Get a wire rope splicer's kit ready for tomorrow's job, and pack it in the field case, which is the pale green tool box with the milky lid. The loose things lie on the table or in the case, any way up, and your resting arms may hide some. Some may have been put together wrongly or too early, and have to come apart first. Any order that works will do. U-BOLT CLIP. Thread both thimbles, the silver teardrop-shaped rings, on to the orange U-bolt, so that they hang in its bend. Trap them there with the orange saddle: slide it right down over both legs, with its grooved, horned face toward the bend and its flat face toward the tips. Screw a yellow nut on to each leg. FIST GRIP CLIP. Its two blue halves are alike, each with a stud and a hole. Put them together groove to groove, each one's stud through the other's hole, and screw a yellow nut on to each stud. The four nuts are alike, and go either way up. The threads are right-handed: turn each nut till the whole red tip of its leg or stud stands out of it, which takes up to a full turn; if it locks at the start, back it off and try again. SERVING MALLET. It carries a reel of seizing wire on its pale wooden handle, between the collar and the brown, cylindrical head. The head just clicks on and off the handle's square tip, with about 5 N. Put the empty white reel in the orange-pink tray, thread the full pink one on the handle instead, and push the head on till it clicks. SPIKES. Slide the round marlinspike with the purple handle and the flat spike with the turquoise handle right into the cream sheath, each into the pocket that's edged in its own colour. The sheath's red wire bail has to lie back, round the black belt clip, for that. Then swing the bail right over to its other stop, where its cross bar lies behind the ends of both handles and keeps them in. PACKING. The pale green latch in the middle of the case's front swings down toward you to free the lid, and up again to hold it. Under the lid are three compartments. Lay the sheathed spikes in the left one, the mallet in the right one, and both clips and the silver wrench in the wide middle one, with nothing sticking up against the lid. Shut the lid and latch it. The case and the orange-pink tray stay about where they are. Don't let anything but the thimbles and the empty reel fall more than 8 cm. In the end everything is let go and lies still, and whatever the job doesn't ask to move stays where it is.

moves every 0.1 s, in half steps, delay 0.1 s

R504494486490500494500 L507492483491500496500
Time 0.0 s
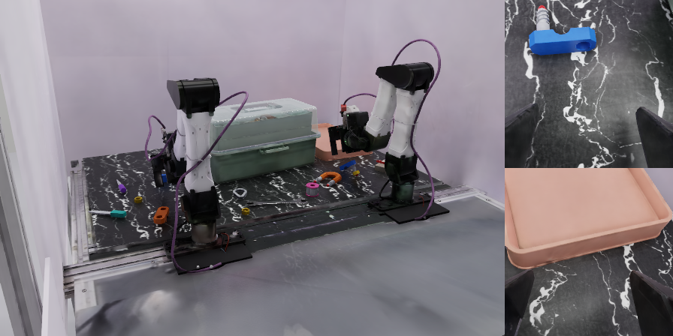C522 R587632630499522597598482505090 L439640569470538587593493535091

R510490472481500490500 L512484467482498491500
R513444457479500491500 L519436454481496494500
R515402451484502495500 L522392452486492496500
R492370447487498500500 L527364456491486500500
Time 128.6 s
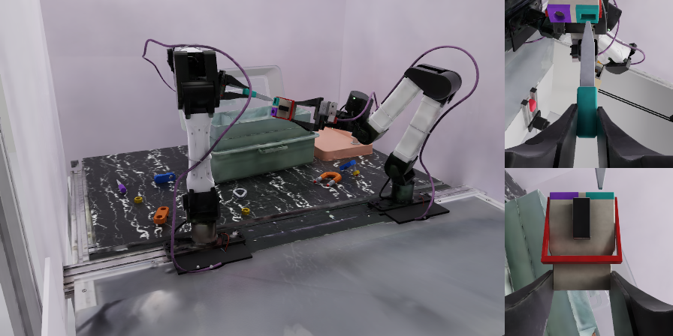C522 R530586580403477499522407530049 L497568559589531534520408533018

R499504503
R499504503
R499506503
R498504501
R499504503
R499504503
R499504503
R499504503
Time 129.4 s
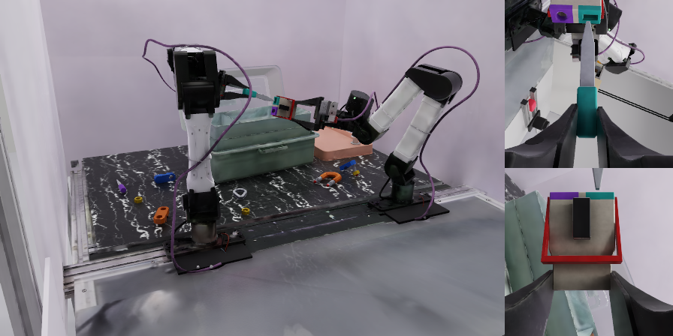C522 R530586579403477499522407530049 L497568558589531534520408533018

R499504503 L499502503
R499504503 L499502503
R499504503 L502506512500502500490
R499504503 L507508521499502498490
R499504503 L511508526499504498490
L513510529499506498490
L512512532499506498490
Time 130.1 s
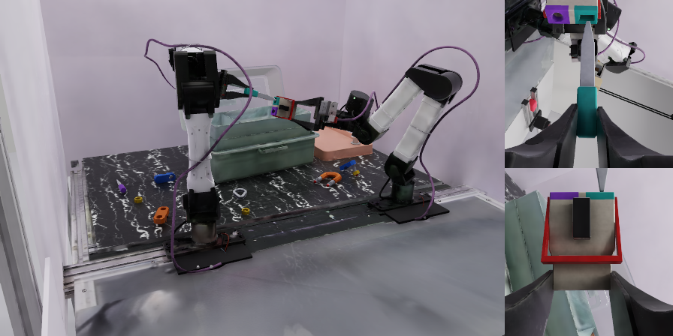C522 R530586580403477500522407530049 L499568559589531533520407532018

L511510533
R498496496 L516506530501506497490
R499494494 L519504526502508499490
R497492490503494501490 L518506517502508499490
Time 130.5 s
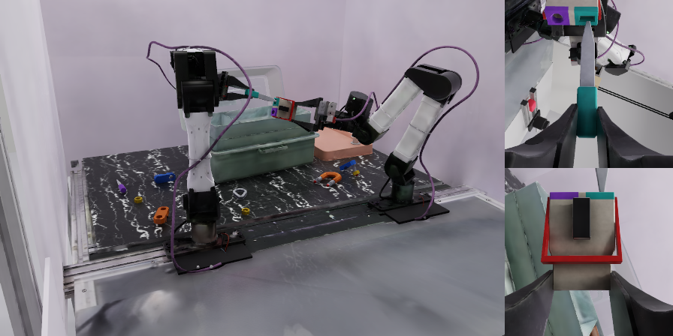C522 R530587582403478504522408531049 L499569562589530533519407533018

R497494486503492501490 L518506509500508500490
R496494484503492501490 L518506504500508500490
R496494484503492501490 L516506505500506500490
R496494484503492501490 L516506505500506500490
R496494484503492501490 L516506505500506500490
R496494484503492501490 L516506505500506500490
R495494482503492501490 L516506505500508500490
R496494484503492501490 L516506505500508500490
R496494484503492501490 L516506505500508500490
R496494484503492501490 L516506505500506500490
R496494484503492501490 L516506505500506500490
R496494484503492501490 L516506505500506500490
R495494482503492501490 L516506505500508500490
R496494484503492501490 L516506505500508500490
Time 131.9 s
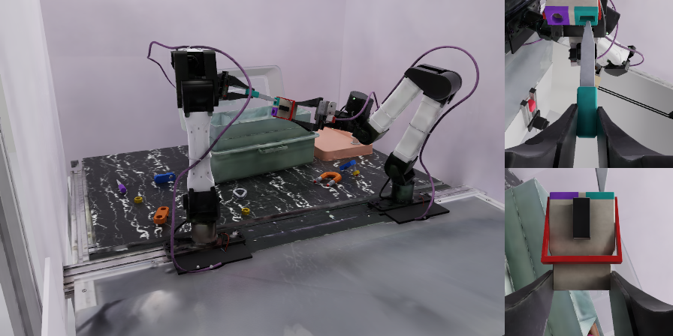C522 R530587582403478505522408531049 L499569563589530533519408533018

R496494484503492501490 L501504497500508500490
R496494484503492501490 L486500491499508498490
R496494484503492501490 L479498491499508498490
R496492488503494501490 L473496496498506496490
R498492496 L484496500500506496490
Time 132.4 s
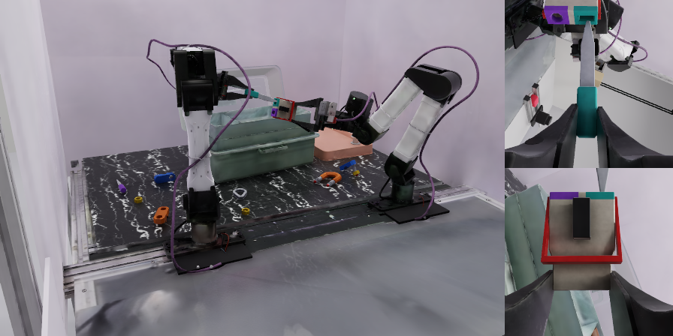C522 R530588580402479500520407531049 L498569561590531529521408533018

R501492502 L495496503501506497490
R503492510500506504490 L500496504
R504492512500506504490 L499496507
R502492512500506504490 L501498511
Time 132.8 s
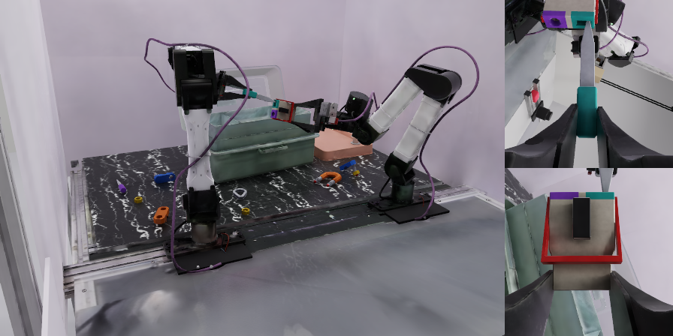C522 R529587578402479497519407531049 L497569560591531528522408533018

R502492512499506503490 L503500514
R502494512499506503490 L504502516
R502496512 L503504519
R501496511 L504504516
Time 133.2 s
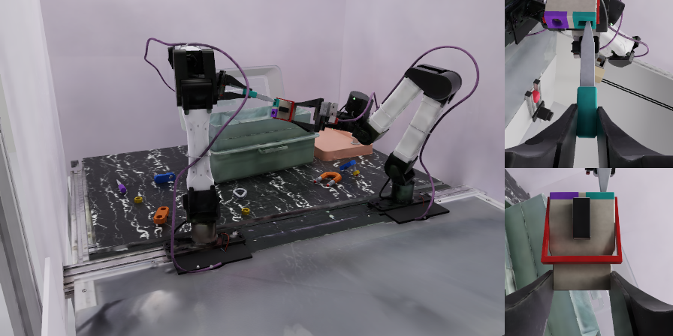C522 R529587579402478498521407531049 L498569561591531528522408532018

R502498508 L503504514
L500504513
L499504512
L498504510
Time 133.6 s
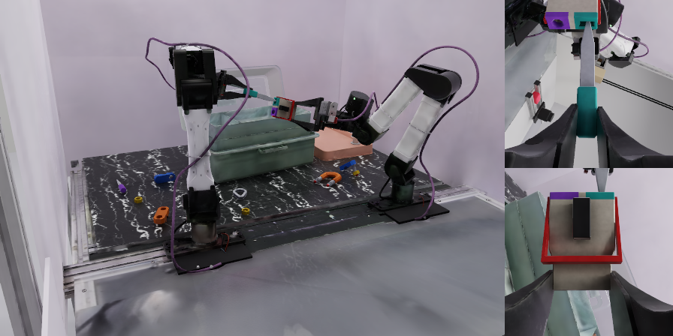C522 R530586579403477499521407531049 L498569561591531528522408531018

L500504509
L500504509
L500504509
L499502507
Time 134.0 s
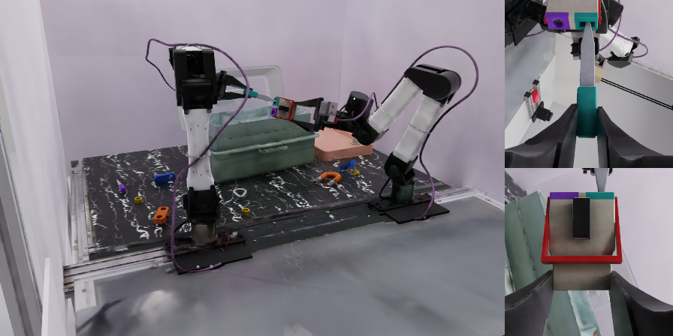C522 R530587579403477500521407531049 L498569562591530527521408533018

L497500504
hold
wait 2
L506500503505500502490
L513500507508498502490
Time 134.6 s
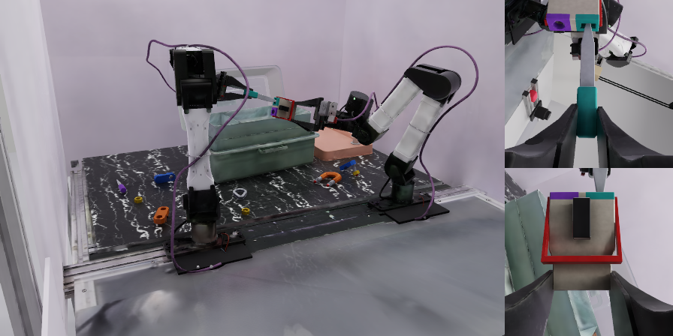C522 R530587580403477500522407531049 L498570562592530527520408533018

R498500496 L516504512508496502490
R497502495 L518508513506496503490
R498502496 L520506517506496503490
L525506521505496504490
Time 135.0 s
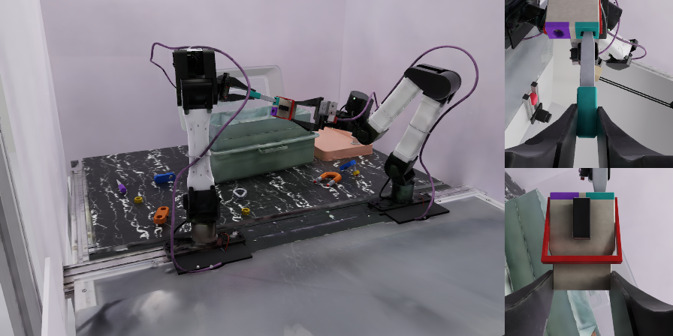C522 R530586580403477500522407531049 L501571565592528527520407531018

L527510522505494504490
L529512521505494504490
R500504500 L529512521506494506490
L528510523506494506490
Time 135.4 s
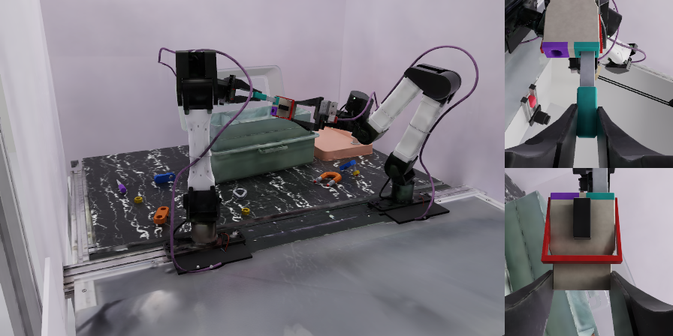C522 R530586580403477499522407530049 L506573568592528527519407531018

L528518528503494505490
R501504502 L529524530500494504490
R500504500 L528526528498494505490
R501506502 L527528524497496506490
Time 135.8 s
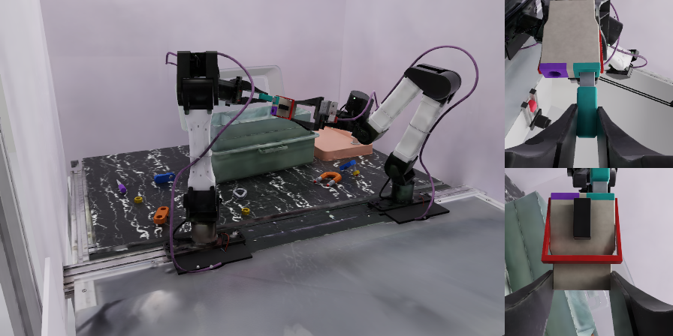C522 R530586579403477499522407530049 L510574571592528527519407531018

R501506502 L517518518498496505490
R501506502 L508510511499498503490
R500504500 L504506507
R500504500 L503506505
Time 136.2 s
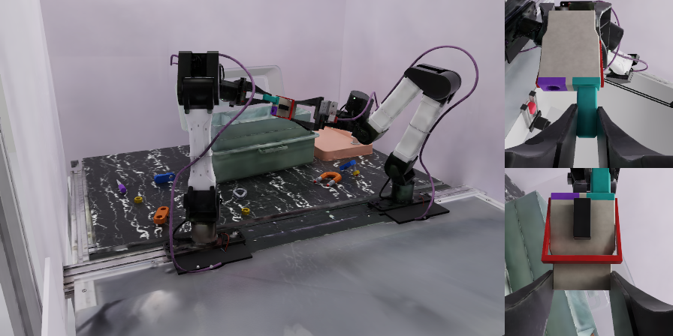C522 R530586580403477499522407530049 L512575572592528527519407531018

R500504500 L503506505
R500504500 L505506504
L505506504
L503506505
L503506505
L503506505
L504506503
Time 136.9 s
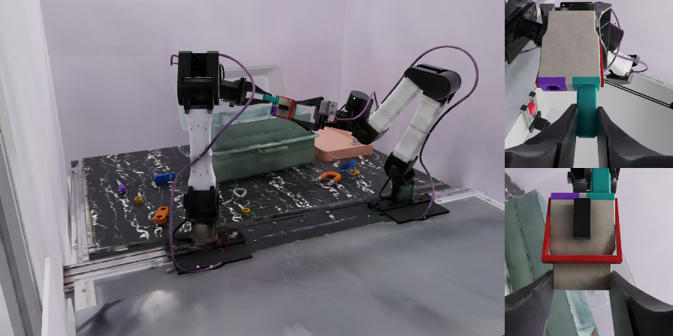C522 R530586580403477500522407531049 L512576573592529527520407531018

L503504501
R500502496 L503504501
R500502496 L503504501
R500502496 L503504501
R500500496 L502504499
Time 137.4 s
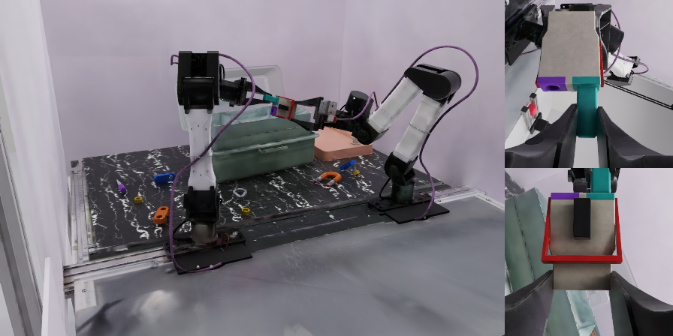C522 R530586580403477501522407531049 L512576573592529528520407531018

R500500496 L502504499
R500500496 L502504499
R500500496
R500500496
R500500496
R500498496
R500498496
R498498496
R500498496
R500496496 L500496500502500499507
R498496496 L500494500
R498496496 L499490503504500500514
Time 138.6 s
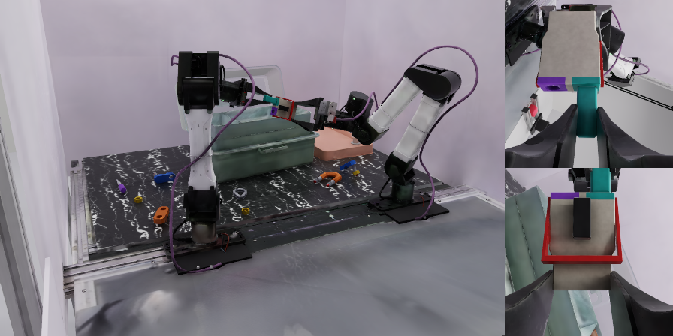C522 R530587581403478501522407531049 L512576573591529528520407531018

R498496496 L499486503504500500509
L498492501502500499507
R502494508 L488496502
R503494510501506502490 L459490495
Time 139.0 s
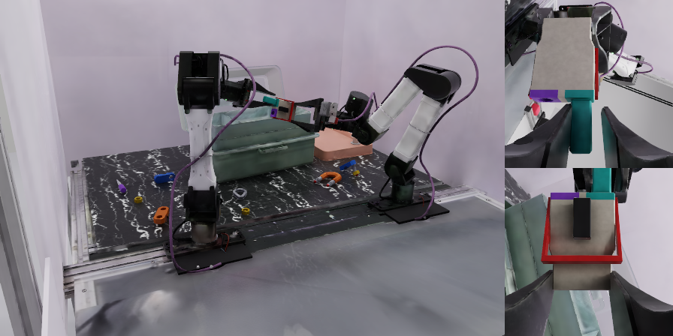C522 R529587578402478497520407531049 L515576573592530527522407530028

R503496510501506502490 L434482487499496498500
R503496510 L416482479499494503500
R503494510 L407478475502494504500
R503496510 L404490472507496512500
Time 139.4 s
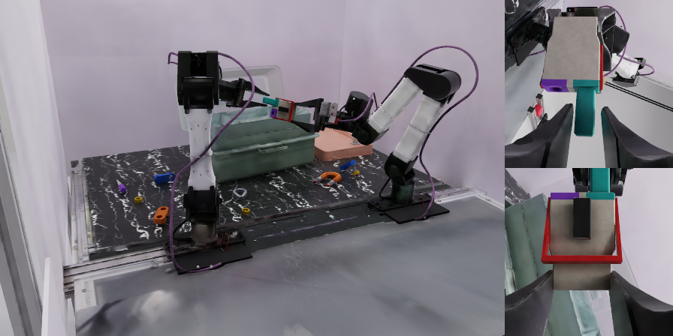C522 R529587579402478497520407531049 L506576572589533530524408530028

R502496508 L403506470508494519500
R502496508 L389528471514488535500
R503496505 L376550466520480551500
R502496504 L355562470528474565504
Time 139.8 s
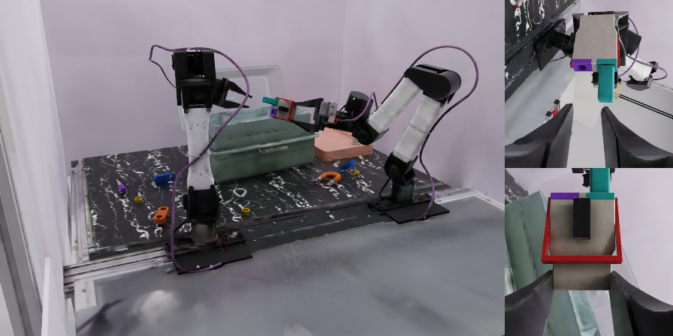C522 R529587579402478499521407531049 L492580571582543537535410526028

L339566470535470574500
R490524507481494485490 L327564469538466580506
R479550511462486471490 L321564475540466583500
R460568510441476457490 L318562481541466585500
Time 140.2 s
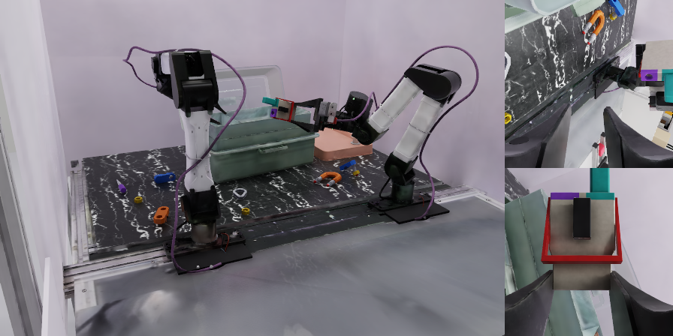C522 R529589580402482500517408535049 L470591567556561557560423522034

R448574505429466447490 L315560485539466586500
R436580502423460444490 L312554487540466588500
R432590500420458438490 L309546486541464589500
R441588495427462444490 L306534488544464592507
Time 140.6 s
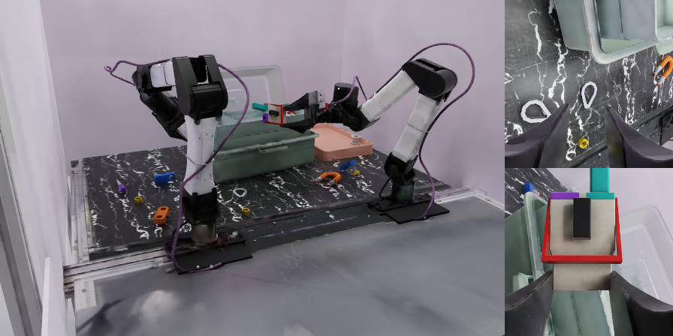C522 R519595584401501489493420560049 L447604563521565573580446525034

R454576490438466451490 L303526487545464594507
R472556481453472466490 L309530486542466591506
R483542477465476476490 L314538483538466589500
R495528478475482484490 L326542479533466584500
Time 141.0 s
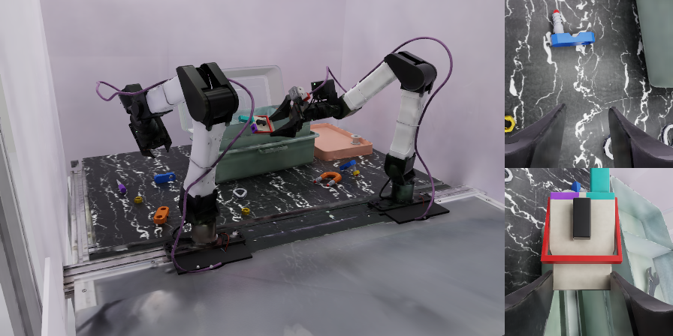C522 R512603586404516478473438574049 L424617559486555582590473534041

R499516480482486491490 L331542476532468581500
R500508482486488496490 L356542484527472567500
R499504485490488498490 L378538492522478554500
R499504485490488498490 L412512506518488543500
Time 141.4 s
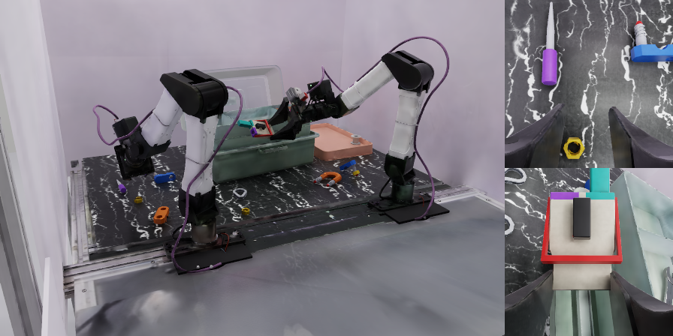C522 R512604585405518476470442576049 L410632556466545583590489543041

R497504486492490498490 L434490512515494533500
R499504489492492498490 L450470508511494526500
R499500494495494498490 L460468501509494520500
R500498496 L468476495505496513500
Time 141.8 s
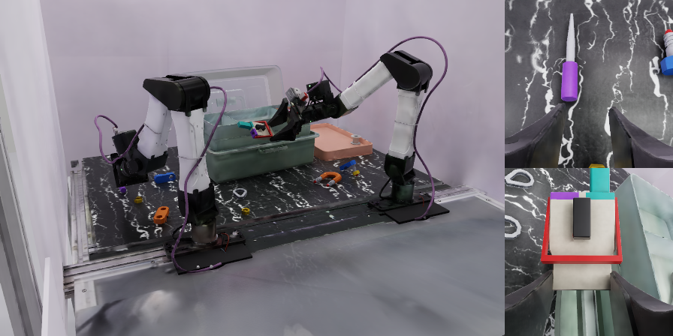C522 R512605583406518472467445576049 L404635558459536584589497545041

L473484492503496510500
L476488490502496508500
L477490492501496506500
L479490491
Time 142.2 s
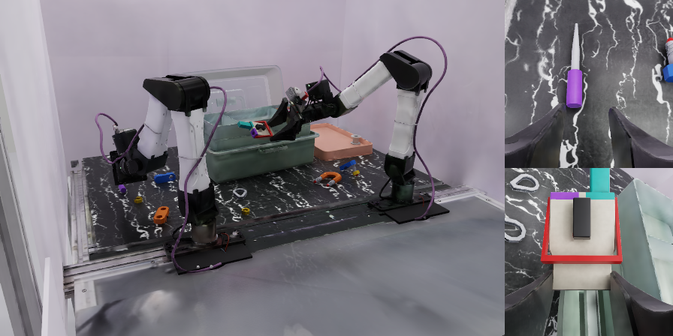C522 R512605583406518470465446576049 L403634558458534584589499545041

L482494491
L486494496
L494494501
L497494504
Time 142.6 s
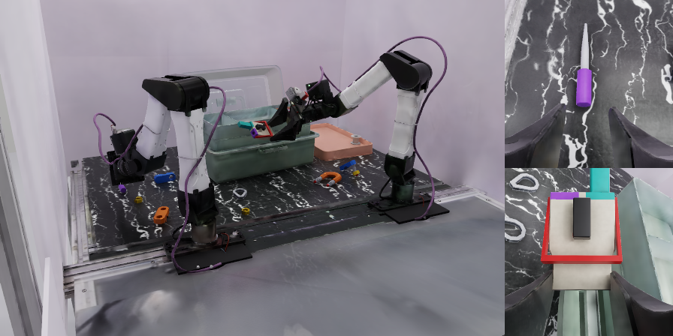C522 R512605583406518470465446576049 L401634557456533583589500546041

L499496503
L498498501
L500498500
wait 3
L491498521504502503500
L478494543506502508500
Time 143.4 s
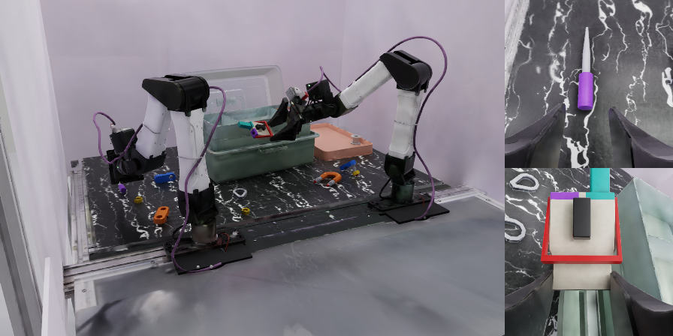C522 R512605583406518470465446576049 L400633558456533584589501546041

L474508553506502508500
L478522552506502506500
L489532542
L491536534
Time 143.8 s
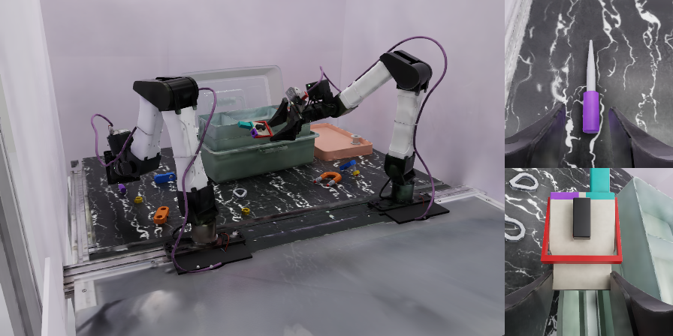C522 R512605583406518470466446577049 L396638564457531584589502545041

L493526526503500501500
L496518522
L500512509502498499500
L504516495500496496500
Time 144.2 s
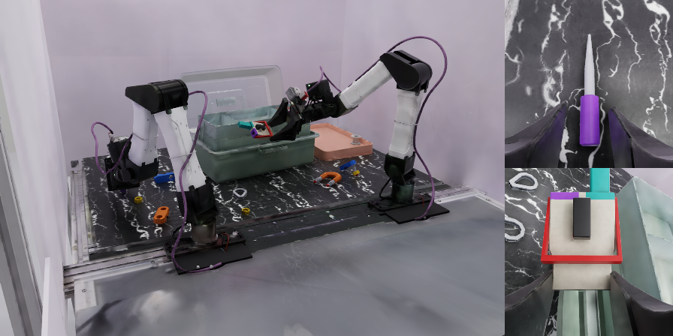C522 R512605583406518470466446577049 L395643566457532584589502545041

L509514491500496496500
L510512493
L514512497
L514514497499498494500
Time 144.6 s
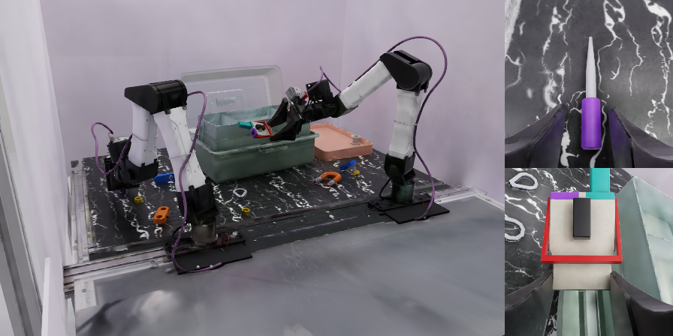C522 R512605583406518470466446577049 L394642566456531584589503545041

L516516496499498494500
L516516496499498494500
L513514495499498494460
L507510496498500496460
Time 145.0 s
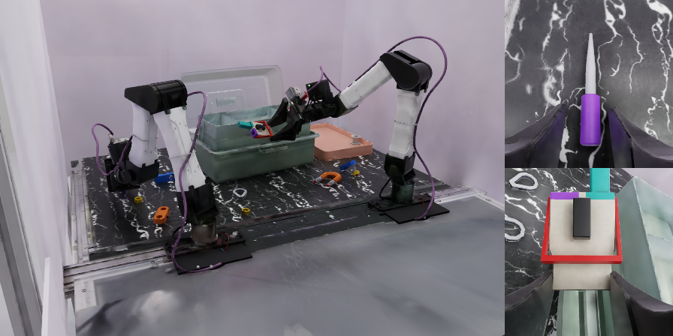C522 R512605583406518470466446577049 L395644565456532584589501546028

L503502501499500498473
L501502502500500500485
L501502502500500500485
L501500502500502500485
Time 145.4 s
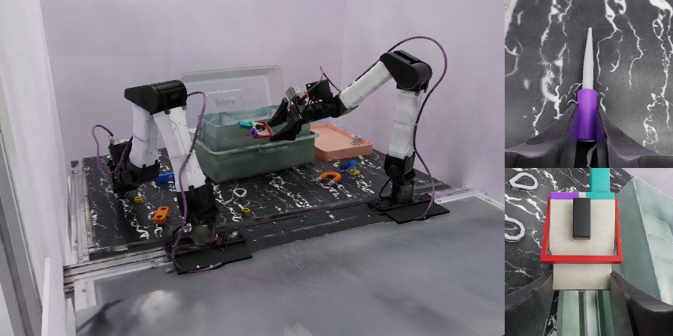C522 R512605583406518470466446577049 L395644565456532584588500547017

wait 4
L509474500498508501490
L515448499497514504490
L527418474497534520490
L536390453500554538490
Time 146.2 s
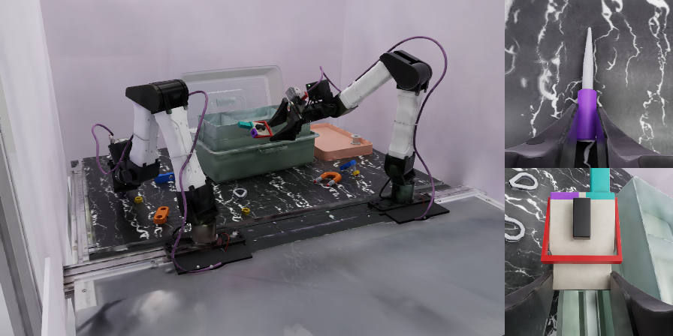C522 R512605583406518471466446577049 L398641565459534585590501543017

L560378439504572559490
L585386430505582570490
L626412447503584569490
L651432460503582566490
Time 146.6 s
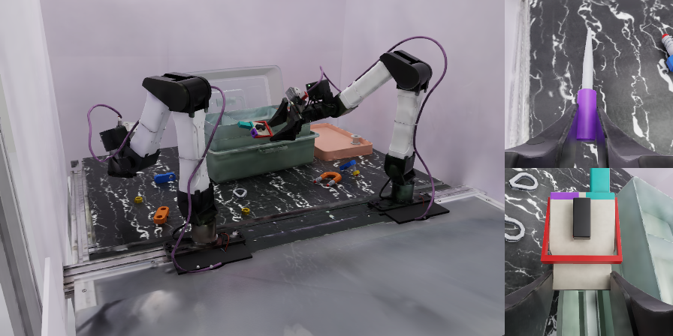C522 R512605583406518471466446577049 L404623554478522595595528516017

L673454476501578558490
L682472485500574552490
L680482490499568546490
L679492491497564542490
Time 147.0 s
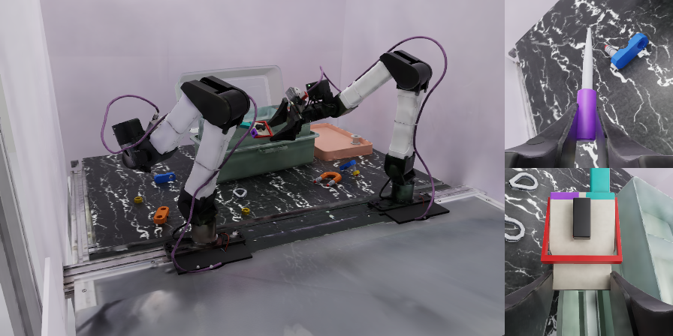C522 R512605583406518471466446577049 L428614551504518598582556486017

L664490492496558543490
L651486494495552546490
L648476498496552548490
L641468502497550549490
